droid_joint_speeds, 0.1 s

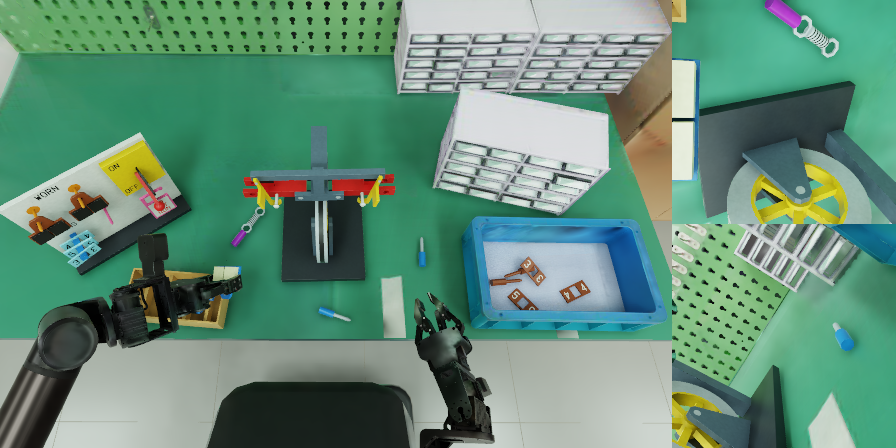R joints 46 -2 2 -141 -146 -15 -20, 357 -190 176, 93 21 -29, -33 81 -49, 20. L joints 11 48 3 -118 98 56 21, 402 212 143, 52 -55 -66, -19 -82 54, 70. Camera 138 -19 990, 43 1 -90, 2 -100 0

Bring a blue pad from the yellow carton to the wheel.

[0.24, 0.10, 0.47, 0.08, -0.80, 0.32, 0.54, 0.81, 0.08, -0.57, -0.29, -0.09, -0.40, -0.41, -0.50, 0.72]
